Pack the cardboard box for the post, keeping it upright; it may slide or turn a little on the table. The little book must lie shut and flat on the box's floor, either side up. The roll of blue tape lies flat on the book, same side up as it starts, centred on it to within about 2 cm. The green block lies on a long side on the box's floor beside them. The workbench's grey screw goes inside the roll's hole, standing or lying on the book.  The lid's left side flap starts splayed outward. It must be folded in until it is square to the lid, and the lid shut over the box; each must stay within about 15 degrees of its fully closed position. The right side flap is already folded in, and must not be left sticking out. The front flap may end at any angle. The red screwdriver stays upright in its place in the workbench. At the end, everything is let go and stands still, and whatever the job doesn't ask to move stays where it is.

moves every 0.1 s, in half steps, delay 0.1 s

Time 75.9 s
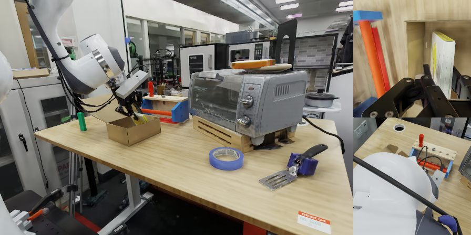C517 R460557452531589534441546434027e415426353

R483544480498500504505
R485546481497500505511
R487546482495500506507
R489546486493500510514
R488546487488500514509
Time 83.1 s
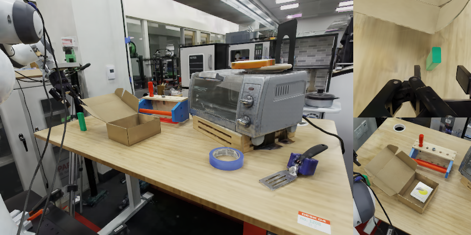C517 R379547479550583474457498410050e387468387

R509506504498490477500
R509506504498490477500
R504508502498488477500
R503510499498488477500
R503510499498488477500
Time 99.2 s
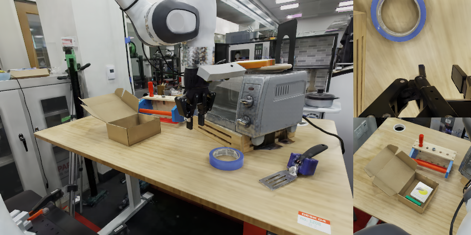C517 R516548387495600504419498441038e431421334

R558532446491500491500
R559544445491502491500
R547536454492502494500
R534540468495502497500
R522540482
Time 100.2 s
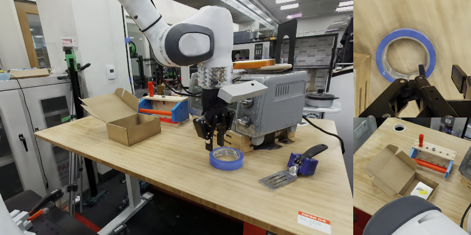C517 R527562377500600500419500442038e438426343

R506516496
R506516496
R506516496
R504510496
R504504497
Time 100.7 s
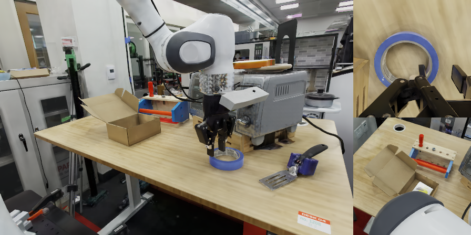C517 R528565377500600500419500442038e440428345

hold
hold
R500496500
R498496499
hold
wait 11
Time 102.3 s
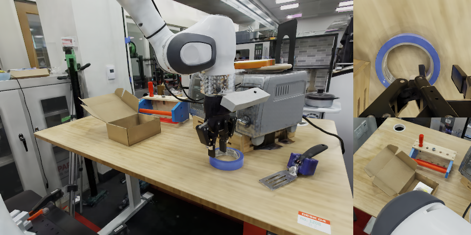C517 R529565376500600500418500442038e440428346

R496500498
R496502498
R496502498
R496502498
R496502498
R496502498
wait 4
R498514504
R497532505
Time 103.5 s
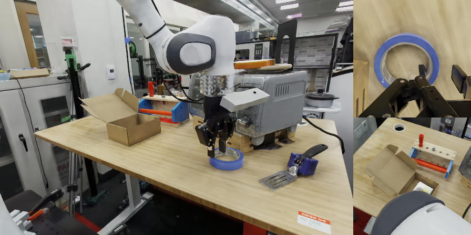C517 R528566376500600500419500442038e440428346

R497544505
R503552504
R509554500
R514554498496500496500
R515542496496498496462
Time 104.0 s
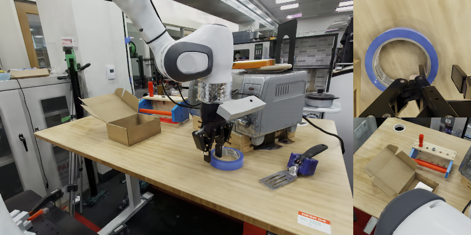C517 R526571377498600501418499442038e442430347

R517530497496498494462
R518520500498500495465
R518514500498500495474
R516512499497500496483
R511514501497500496486
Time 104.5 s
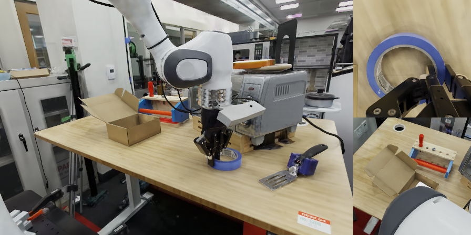C517 R527574377499600501419500442015e443431349

R511514501497500496486
R511514501497500496486
R508512502
R508512502
R508512502
R508512502
R491480504498502499490
R472450506498504499490
R448410510496508498490
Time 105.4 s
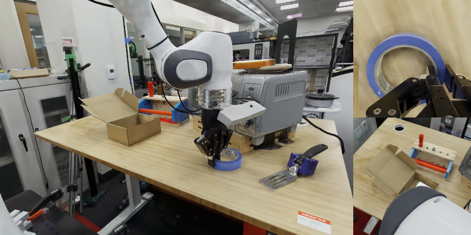C517 R527574377499600501419500442014e442430348

R426372510498510499490
R400356521501516503490
R411384513503514504490
R402390516504516504490
R406422522502520505490
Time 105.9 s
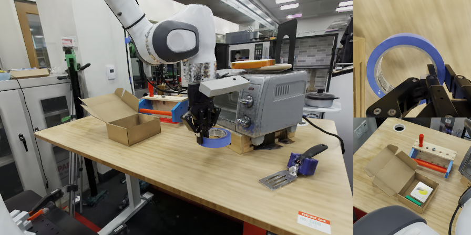C517 R518557383502600500416501446014e433423338

R407440534500524504490
R410454546498526504490
R432468533496520503490
R437478536496522503490
R442486540495524502490
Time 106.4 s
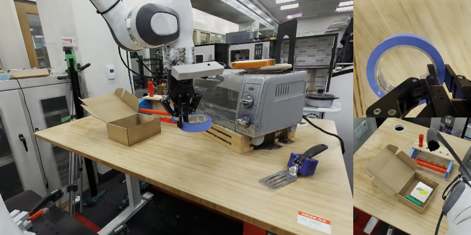C517 R505548393500600502410501455014e426419329

R436488551495526502490
R447488538496520500490
R447488543496522500490
R448488546496524500490
R445488555496528500490
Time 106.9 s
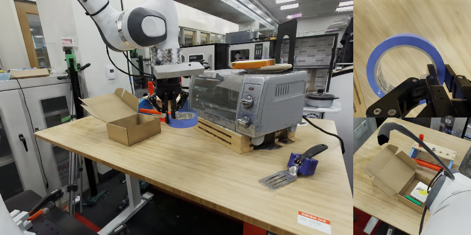C517 R495548403500600502406501466014e425419330

R458488544496522500490
R458488548496522500490
R459490555496524500490
R453492563496528500490
R462494553493522501490
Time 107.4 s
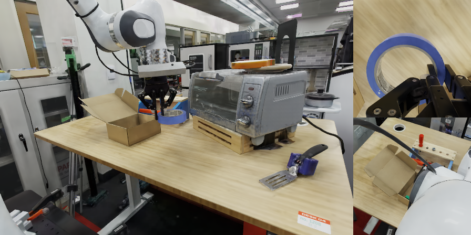C517 R485547413500600503402501478014e423419332

R459498555493522501490
R455498558495522502490
R447498565495524502490
R459498551495520502490
R453500553495518502490
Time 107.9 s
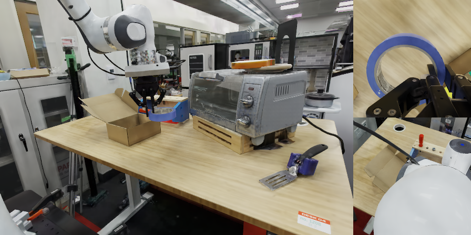C517 R476548425501600503401501488014e422420337

R451502554493518501490
R443502561493520501490
R453500548493516501490
R450502551493516501490
R450504551494516504490
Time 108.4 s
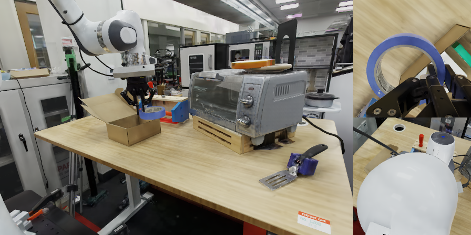C517 R465549435501600503400501496014e420421342

R445504555495516502490
R454504546493514501490
R457504541493512501490
R464502536493512501490
R470500529493512501490
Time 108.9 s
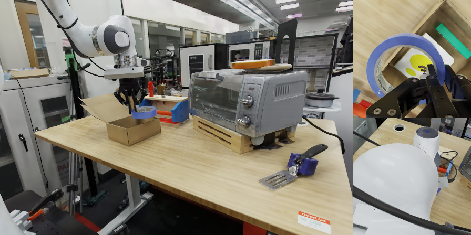C517 R456550444500600503400500501014e419423347

R474500525493510501490
R479498521493510501490
R482498518493510501490
R484498514493510501490
R485498513493508501490
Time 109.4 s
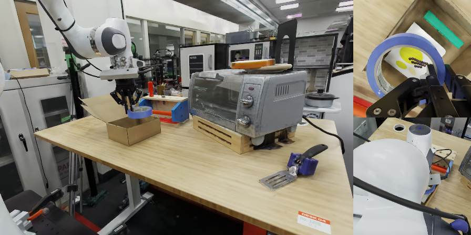C517 R451551449500600503400500504014e418425350

R486498511493508501490
R486498511493508501490
R490498506493508501490
R494496504494506499490
R498496499494506499490
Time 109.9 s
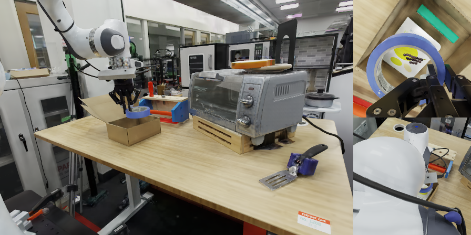C517 R449551451500600503400500505014e417425352

R499496497494506499490
R499496497494506499490
R499496497494506499490
R501496498494504499490
R504496497
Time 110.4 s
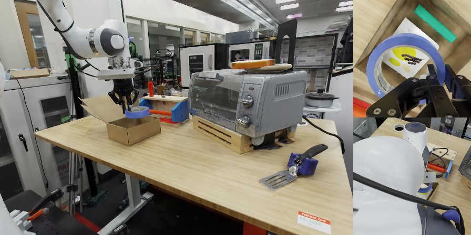C517 R448551451499600502400499507014e417426352

R507498499
R508500497
R508500497
R504500497
R501500498
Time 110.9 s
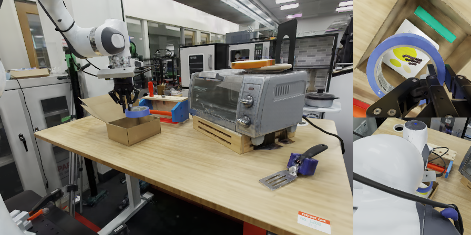C517 R448551451500600500400500508014e417426353

hold
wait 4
R501522498
R501544498
R503564499
R503578504
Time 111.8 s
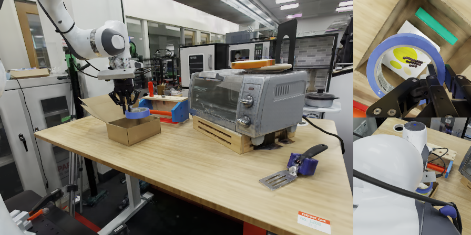C517 R448553451500600498400500507014e417427354

R502576505
R499568506506502501490
R496556507507502504490
R494548508507502504490
R492542507507500504490
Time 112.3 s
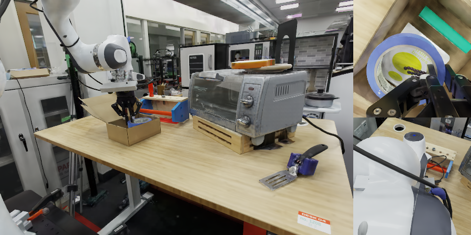C517 R450565450502600496400502508014e417431361

R492540507507500504490
R490528506509500504514
R492520507508500506510
R492510507508500506510
R493506505506498505500
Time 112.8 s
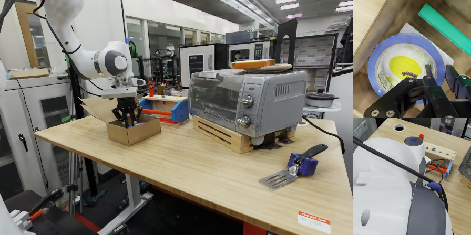C517 R449570451502600497400502509024e417433364

R493506505507498504500
R493506505507498504500
R495506502507498504500
R496506498
R498504495
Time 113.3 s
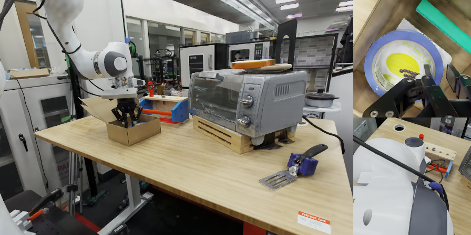C517 R449570452501600499400501508024e417433364

R498500495
R497498496
R498462499
R498426499
R503382504500496500500
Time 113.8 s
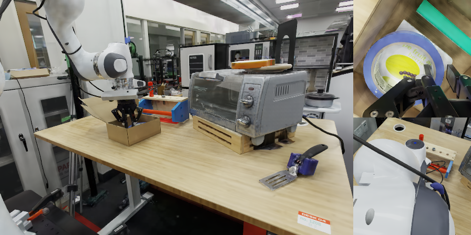C517 R449570452500600501400500508024e418432363

R507352504498490499500
R516334508496482498500
R525330513496478496500
R541344530496470494505
R555362546497464492505
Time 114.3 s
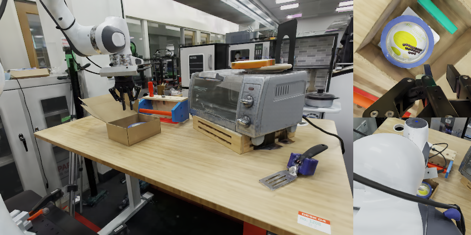C517 R449542456499600505400499497025e418426353

R564402559496460491507
R572436567494460490500
R567464567494464490500
R570488575494464490500
R569502581493464492500
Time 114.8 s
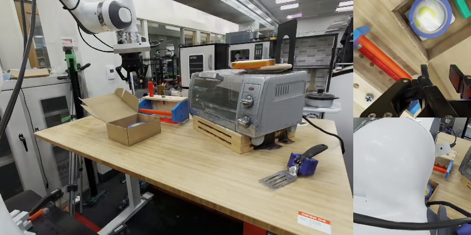C517 R459527467501600509404504473032e420427354

R564506581493466492500
R563508588494466495507
R562508591496466496507
R558506589496468496506
R558514589496470496500
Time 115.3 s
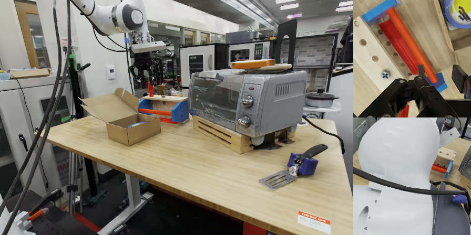C517 R469527479504599510411508455039e423434364

R558522589495470497500
R554528588496474498500
R544526569496480500500
R536532558496488500500
R526534547494494499500
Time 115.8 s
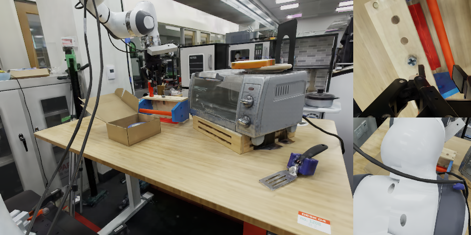C517 R479531493504599512420510440039e429446375

R521534539494496499500
R514534534493498501500
R513530529493498501500
R511526523495498502500
R509522518
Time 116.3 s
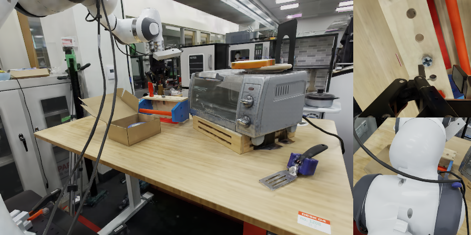C517 R482535498504599512421511439039e432453380

R508520515
R504520513493500501500
R504520513493500501500
R502516510493500501500
R499514506
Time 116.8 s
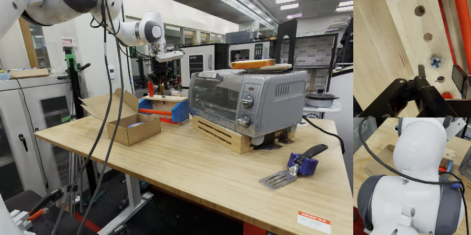C517 R484538501504599512422511439039e434458383

R496510503
R496508500
R494506499
R495506497
R496506500
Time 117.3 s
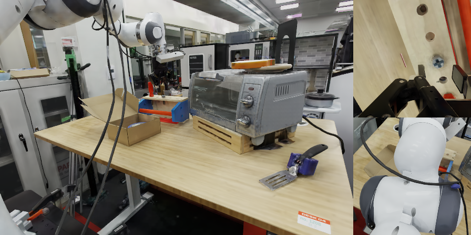C517 R484538501504599511422510438039e434460384

R499506502
R499504502
hold
hold
R502498496
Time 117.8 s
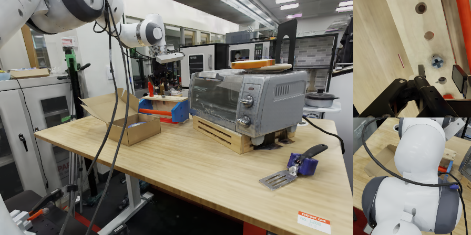C517 R484540501503600509422508438039e435463385

R502498496
R502498496
R502498496
R502498496
R502498496
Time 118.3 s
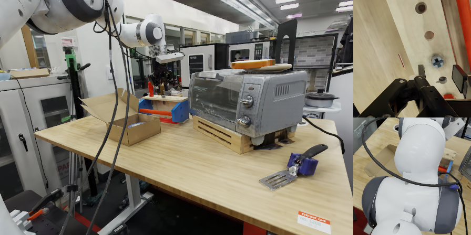C517 R484539502503600509421508439039e435463385

R502498496
R502498496
R502498496
R502498496
R502498496
R500498496
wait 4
R497502496
R497502496
R497502496
hold
hold
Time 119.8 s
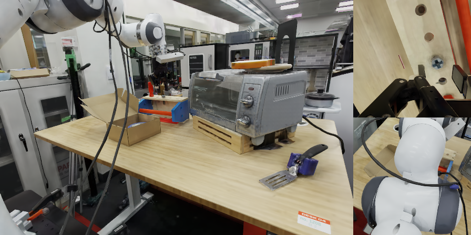C517 R484539501503600509422508439039e435462385

hold
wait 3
R503500504
R504512504
R504526506
R505534507
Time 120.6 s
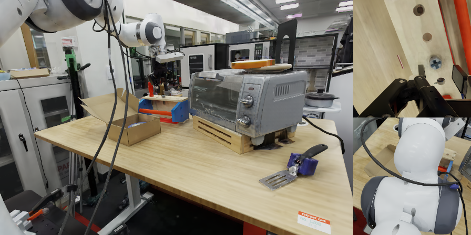C517 R484540500503600508422508438039e435462384

R505540512
R506536514
R507532517
R505528516
R505524516
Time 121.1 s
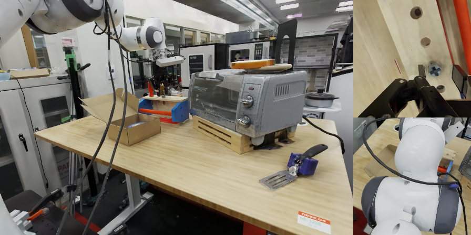C517 R484544500503600507421507439039e435463385

R505524516
R505522516
R505520516505498498461
R505516516505498498461
R504514515505498498463
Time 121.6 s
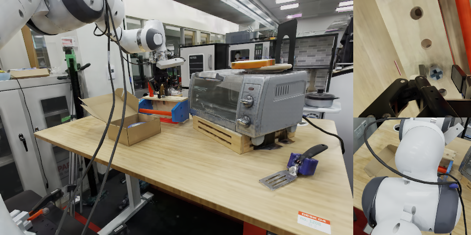C517 R484546500503600508421507439032e435463385

R504514515504498500473
R501516512503498499482
R499516511503498499484
R499516511503498499484
R499516511503498499484
R499516511
R500516509
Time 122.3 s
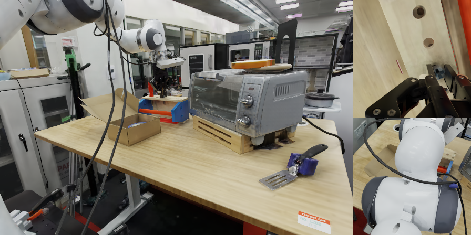C517 R484545501504600509422509439016e435463385

R500516509
R501516507
R500494504
R500472504
R499448502
R499426502
R498406499
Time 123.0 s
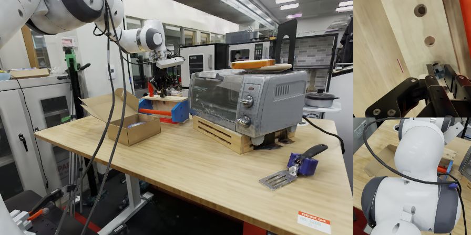C517 R484544501505599509422510438016e434462385

R496394496
R496414496
R497440496
R498466495
R498482495
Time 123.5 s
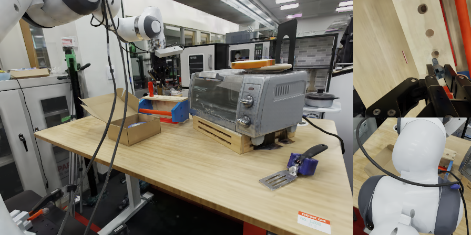C517 R484532501505599511422511438016e434459383

R500486496
R500484496
R501484498
R504488502
R505494503
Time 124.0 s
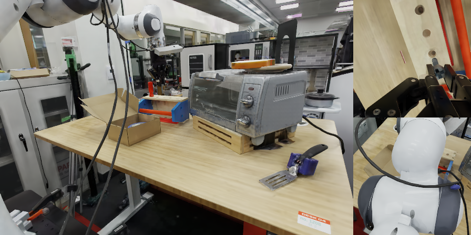C517 R483531500504599510422509438016e434459383

R505502503
R505506503
R504506502
R502504501
hold
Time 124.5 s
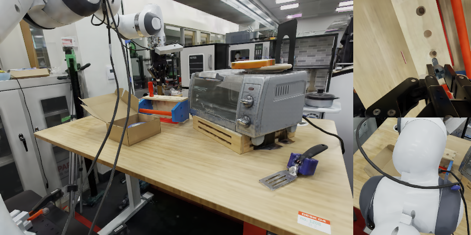C517 R484530500504599509422509438016e434460383

hold
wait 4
R485500472496500498490
R471502447494498495490
R463502435492498494490
R452500418488498487490
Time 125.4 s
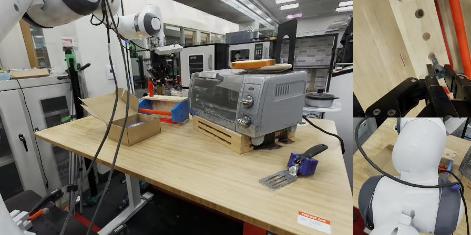C517 R483531499506600507423509437016e433458382

R448498402485498481490
R446500390483498476490
R456500409487500482490
R455502406487500482490
R460504402486498479490
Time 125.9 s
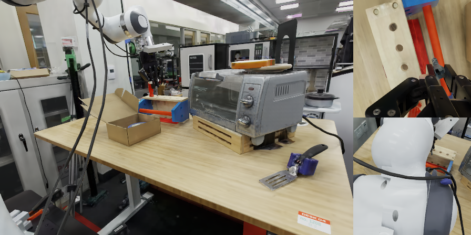C517 R476531487517599497426510433016e425446377

R459506394483498476490
R452512391483498476490
R446516390483496476490
R448518389485496477490
R451530393486498479490
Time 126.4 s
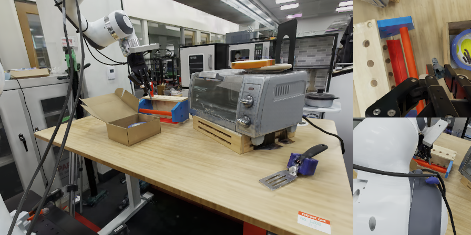C517 R469534472532594485431512429016e418438370

R454540394487498480490
R462542407490498484490
R468556417493500487490
R471566428498500490490
R479558445501500494490
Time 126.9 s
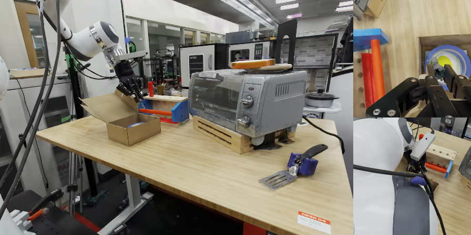C517 R461542457543587475434511426016e413434366

R486560457
R488562470504500496490
R494560481506502496490
R496562489505502498490
R498558495507502499490
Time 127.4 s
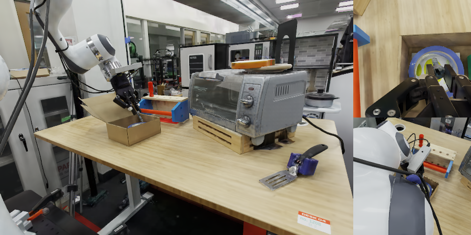C517 R459554451545585474435512425016e412435367

R500552500507502499490
R500546500507502499490
R500542500505502498490
R503528499505502498518
R503518499505502498518
